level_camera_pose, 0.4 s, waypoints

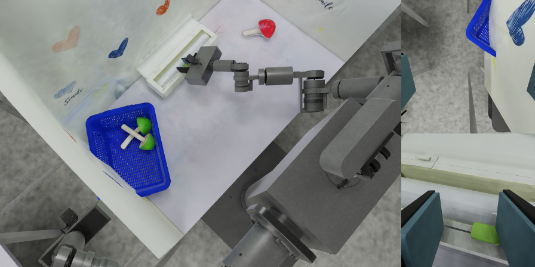R -70 1137 600, -75 58 32, 42 4 91, 37. L -284 803 -7, -21 95 22, 70 -1 71, 82. Camera 1234, 0 96 27, 100 0 0
R482784400425558532542504591037 L429701248479595522570499571082

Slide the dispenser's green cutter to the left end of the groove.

R474784389423558528536503593036
